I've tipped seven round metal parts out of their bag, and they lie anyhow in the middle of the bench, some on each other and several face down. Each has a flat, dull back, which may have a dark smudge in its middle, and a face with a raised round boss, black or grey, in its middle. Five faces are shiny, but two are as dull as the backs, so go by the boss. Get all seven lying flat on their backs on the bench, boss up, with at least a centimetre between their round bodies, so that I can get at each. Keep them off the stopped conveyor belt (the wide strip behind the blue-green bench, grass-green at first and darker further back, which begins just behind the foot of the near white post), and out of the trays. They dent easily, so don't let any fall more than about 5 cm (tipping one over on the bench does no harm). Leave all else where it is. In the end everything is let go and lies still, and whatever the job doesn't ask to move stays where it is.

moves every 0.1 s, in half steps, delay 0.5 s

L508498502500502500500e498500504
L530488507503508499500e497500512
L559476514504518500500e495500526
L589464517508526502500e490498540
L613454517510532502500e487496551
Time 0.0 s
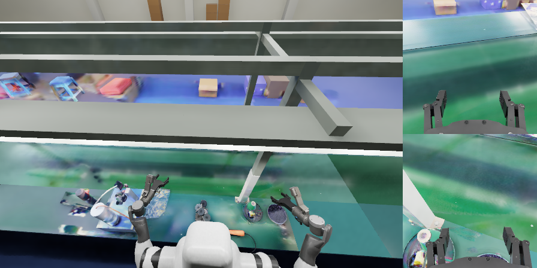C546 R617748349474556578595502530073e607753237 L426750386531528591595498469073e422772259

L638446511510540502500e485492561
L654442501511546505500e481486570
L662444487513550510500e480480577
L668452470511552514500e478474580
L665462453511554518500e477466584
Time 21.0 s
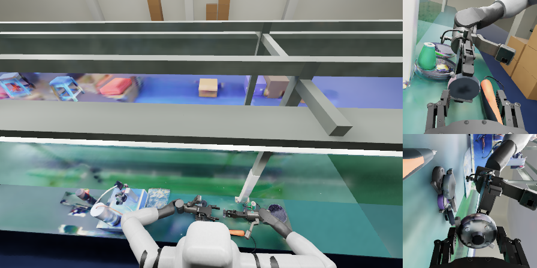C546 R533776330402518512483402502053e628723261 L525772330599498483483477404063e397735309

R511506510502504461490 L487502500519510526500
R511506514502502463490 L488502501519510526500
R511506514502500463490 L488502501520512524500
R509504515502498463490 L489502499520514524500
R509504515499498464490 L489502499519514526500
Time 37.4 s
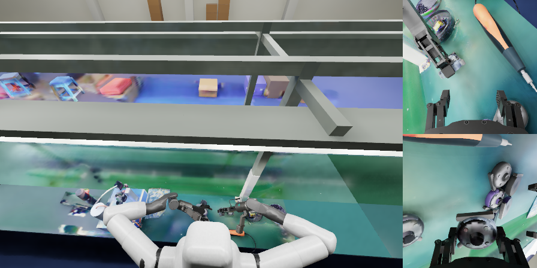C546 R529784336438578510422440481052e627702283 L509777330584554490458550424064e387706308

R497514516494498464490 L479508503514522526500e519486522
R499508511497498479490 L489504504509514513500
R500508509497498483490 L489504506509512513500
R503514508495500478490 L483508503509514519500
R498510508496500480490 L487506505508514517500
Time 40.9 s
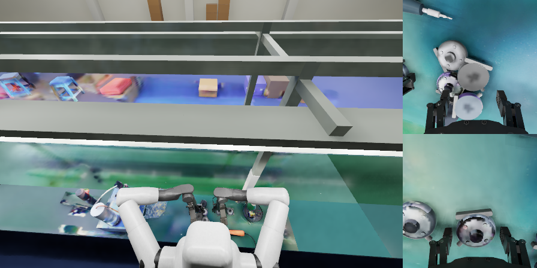C546 R528799341500600497402500482065e592692323 L489786333520597488403518482064e404690322

L502516496497500501500
L502516496
L502516496499502502500
L502516496
L502516496
L502516496497502501500
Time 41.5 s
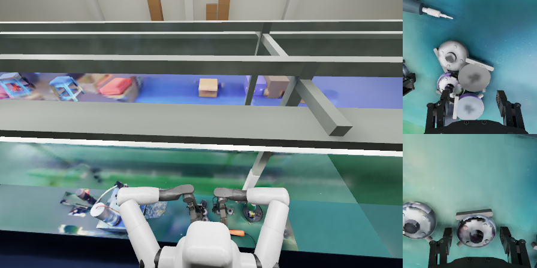C546 R528799341500600497402500482065e592692323 L489787333520597488403518483064e405690323

L502516496
L502516496
L502516496
L502516496499502502500
L502516496
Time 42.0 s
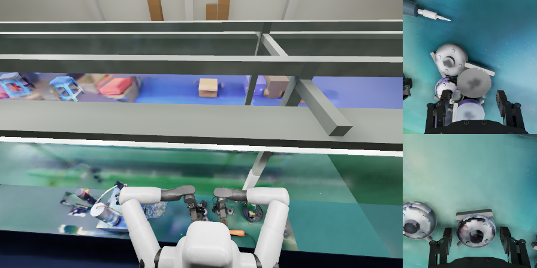C546 R528799341500600497402500482065e592692323 L490790333519597487403517484064e407692325

L502516496
L502518496497500501500
L501514498
L501508498
L501504498
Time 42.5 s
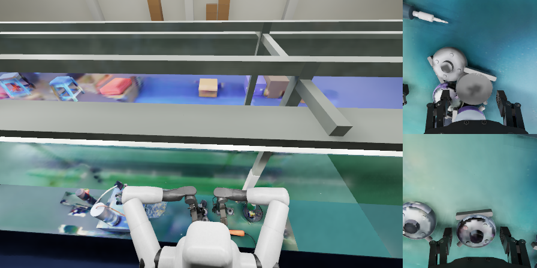C546 R528799341500600497402500482065e592692323 L491794332518597486402516485064e408693326

hold
hold
hold
R500488500 L498502499500502500460
R501476498 L498500499500502500460
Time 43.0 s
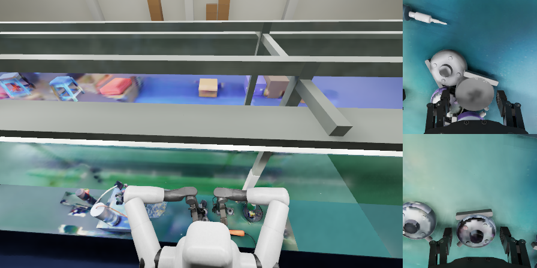C546 R528799341500600497402500482065e592692322 L491797332518597485402515485064e410694327

R501468503 L501500498500500500460
R501476503 L500500500500500500460
R499478502504500511500 L500500500500500500460
R501476498506500520500
R502474496507502523500
R502476492506502525500
R501482494506500520500 L501488498
